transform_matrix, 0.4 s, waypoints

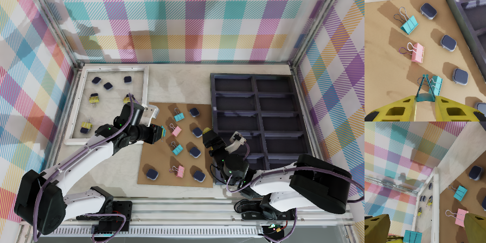R 245 -89 166, 93 36 -7, 9 -40 -91, 68. L 267 110 153, 45 -50 -74, -43 -85 31, 17. Camera -167 10 960, 51 0 -86, 0 -100 -1
right matrix: 0.352 0.088 0.932 0.245 -0.844 -0.401 0.357 -0.089 0.405 -0.912 -0.067 0.166; gripper: 0.068
left matrix: 0.781 -0.433 0.449 0.267 -0.180 -0.846 -0.503 0.110 0.598 0.312 -0.739 0.153; gripper: 0.017

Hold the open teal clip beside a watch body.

right matrix: 0.392 -0.016 0.920 0.228 -0.869 0.322 0.376 -0.015 -0.302 -0.946 0.113 0.232
left matrix: 0.981 -0.070 0.182 0.300 0.131 -0.450 -0.883 0.022 0.144 0.890 -0.432 0.228; gripper: 0.002
